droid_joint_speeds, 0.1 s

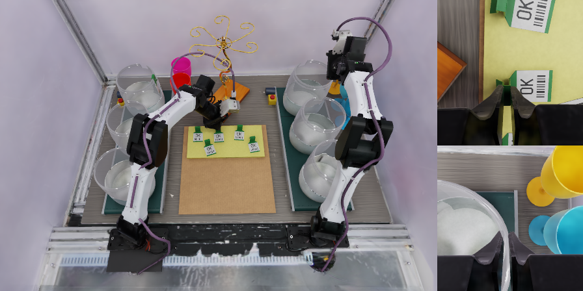R joints -11 121 114 -31 -5 -11, 570 -403 202, 79 -6 -61, -1 -100 8, 7. L joints -26 132 111 -48 31 54, 431 24 52, 3 -60 -80, -100 -7 1, 8. Camera -169 8 955, 49 2 -87, -1 -100 -2

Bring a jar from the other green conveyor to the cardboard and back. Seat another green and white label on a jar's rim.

[0.30, 0.00, 0.37, -0.26, 0.10, 0.08, 1.00, 0.12, -0.58, -0.85, 0.31, 0.46, 0.00, 1.00]
